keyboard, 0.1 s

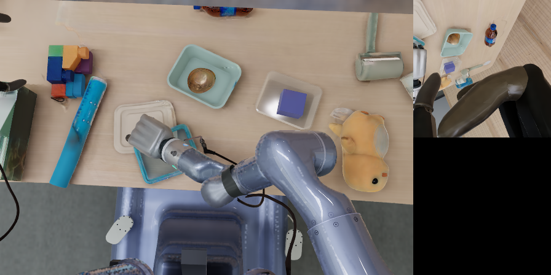R -132 950 115, -11 89 -44, -85 15 51, 104, tips -37 72 132, -43 163 130, -42 76 82, -54 86 64, -63 85 45. L -354 651 259, 70 60 39, -9 -47 88, 100, tips 13 66 138, 25 155 145, 30 82 92, 50 88 87, 55 83 59. Camera 980, 0 99 16, 100 0 0

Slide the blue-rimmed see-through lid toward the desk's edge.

R> d10 s6 q1 L> x1
